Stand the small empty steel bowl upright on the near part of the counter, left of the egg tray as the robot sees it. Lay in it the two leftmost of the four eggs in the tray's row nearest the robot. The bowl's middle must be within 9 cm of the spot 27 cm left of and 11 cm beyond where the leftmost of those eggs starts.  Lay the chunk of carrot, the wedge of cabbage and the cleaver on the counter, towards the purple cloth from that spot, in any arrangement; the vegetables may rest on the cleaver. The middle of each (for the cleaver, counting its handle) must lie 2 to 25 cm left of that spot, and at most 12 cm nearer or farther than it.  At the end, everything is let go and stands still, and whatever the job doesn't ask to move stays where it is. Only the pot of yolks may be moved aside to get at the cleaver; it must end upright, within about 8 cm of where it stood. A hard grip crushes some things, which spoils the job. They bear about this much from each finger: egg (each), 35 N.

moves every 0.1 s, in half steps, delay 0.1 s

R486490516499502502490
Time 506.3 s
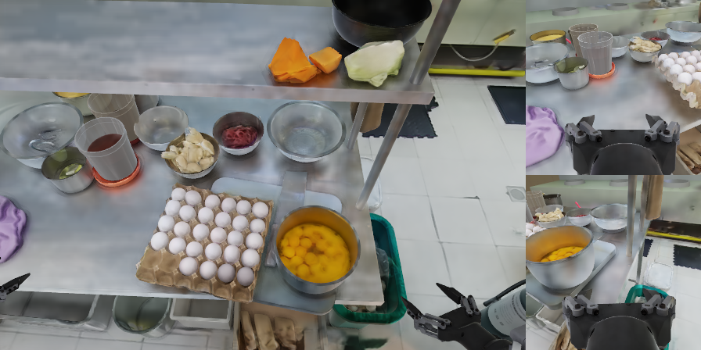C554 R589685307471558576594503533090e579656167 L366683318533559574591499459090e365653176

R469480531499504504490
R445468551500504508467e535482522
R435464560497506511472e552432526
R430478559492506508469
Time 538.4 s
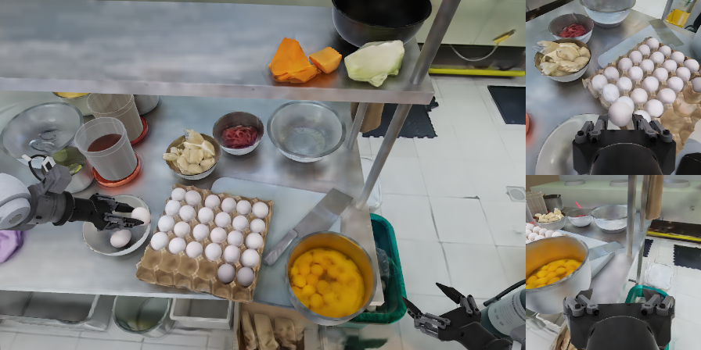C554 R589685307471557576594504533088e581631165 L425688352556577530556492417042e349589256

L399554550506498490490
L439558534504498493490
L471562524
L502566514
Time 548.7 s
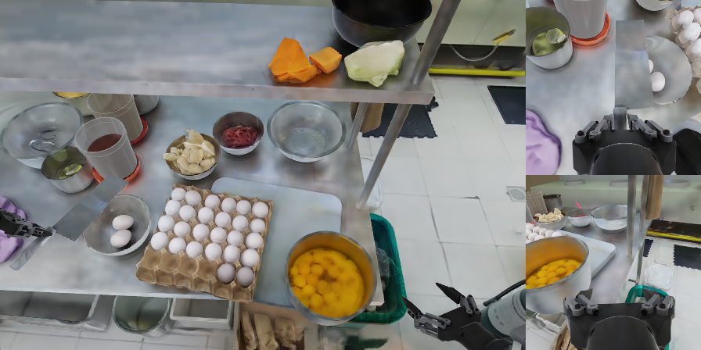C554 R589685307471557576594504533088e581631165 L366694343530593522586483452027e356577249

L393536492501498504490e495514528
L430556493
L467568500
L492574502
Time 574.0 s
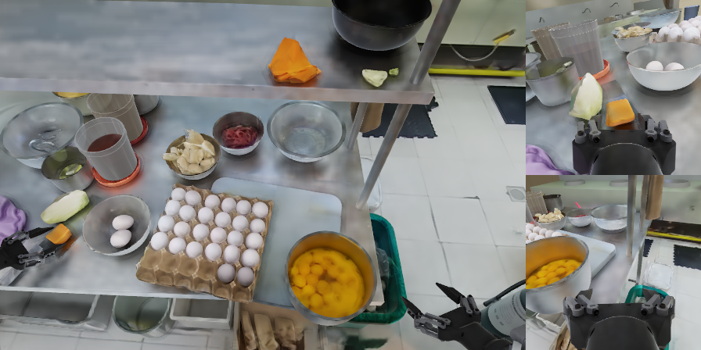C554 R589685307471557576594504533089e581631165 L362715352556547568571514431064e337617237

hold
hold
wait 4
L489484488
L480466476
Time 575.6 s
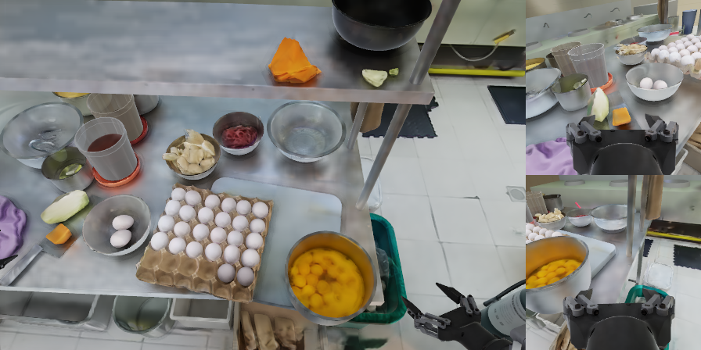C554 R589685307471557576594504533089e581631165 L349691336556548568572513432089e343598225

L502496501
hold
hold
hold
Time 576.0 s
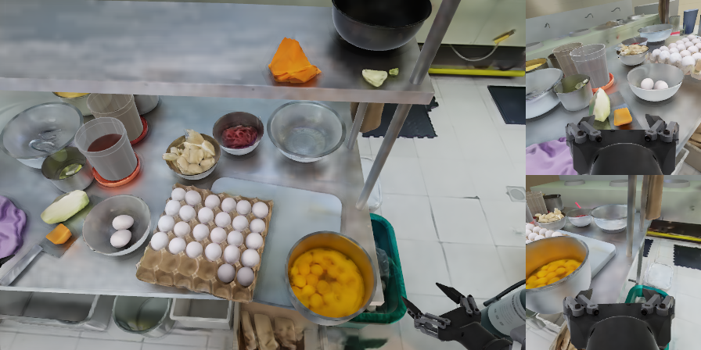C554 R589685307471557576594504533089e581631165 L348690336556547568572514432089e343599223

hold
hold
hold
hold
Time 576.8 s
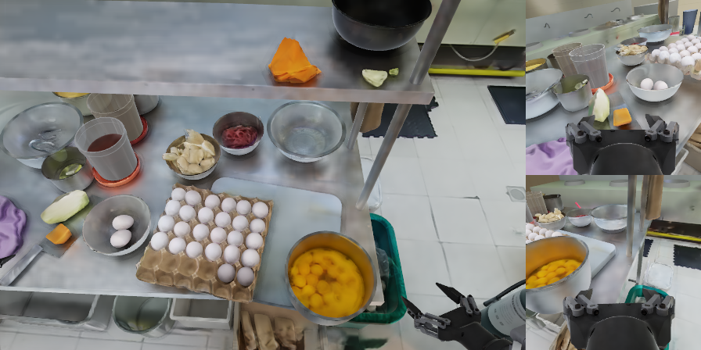C554 R589685307471557576594504533089e581631165 L349690336556547568572514432089e343599223

hold
hold
hold
hold
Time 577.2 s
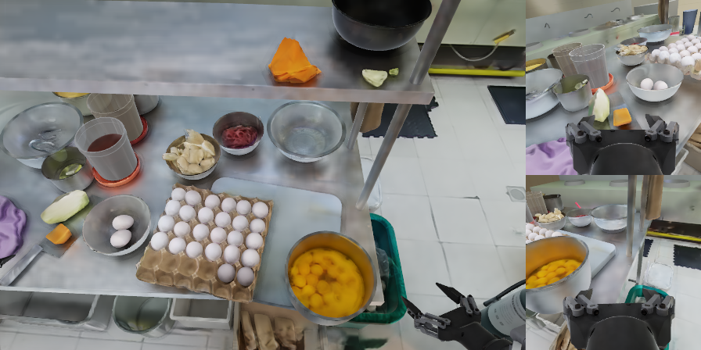C554 R589685307471557576594504533089e581631165 L349690336556547568572514432089e343599223

done
